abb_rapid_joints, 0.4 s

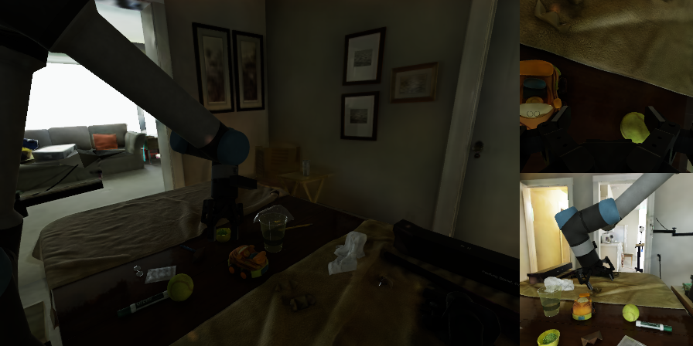R joints -178 -73 113 -110 -109 78, 441 64 135, -31 -34 -89, -89 -22 39, 85. Camera 121 -455 477, 63 73 -26, 75 -66 -2
MoveAbsJ [-178.4,-73.0,112.5,-109.9,-109.5,78.3], vmax, fine, tool0;
g_MoveTo 85.0;

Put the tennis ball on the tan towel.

MoveAbsJ [-184.4,-87.3,134.5,-130.6,-96.7,54.7], vmax, fine, tool0;
